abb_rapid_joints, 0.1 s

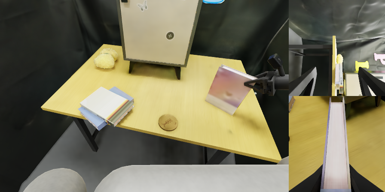R joints 38 114 29 -97 84 -10 -48, 540 -393 209, 59 63 -51, 73 -69 0, 26. L joints 54 9 87 -69 67 70 -81, -42 511 23, 91 42 -1, 1 0 100, 61. Torso joints 640. Base. Camera 63 60 614, 70 0 -72, 0 -100 0
T_ROB_R: MoveAbsJ [37.7,113.8,29.0,-96.7,84.1,-9.9,-48.2], vmax, fine, tool0;
T_ROB_R: g_MoveTo 26.4;
T_ROB_L: MoveAbsJ [53.6,9.5,87.3,-68.9,67.1,70.4,-81.0], vmax, fine, tool0;
T_ROB_L: g_MoveTo 60.9;
Set_torso [640.0];
Set_base [0.0,0.0,0.0];

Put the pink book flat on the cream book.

T_ROB_R: MoveAbsJ [35.2,111.6,27.6,-97.9,82.0,-7.9,-48.2], vmax, fine, tool0;
T_ROB_R: g_MoveTo 0.0;
T_ROB_L: g_MoveTo 61.8;
Set_base [0.1,-0.1,0.0];
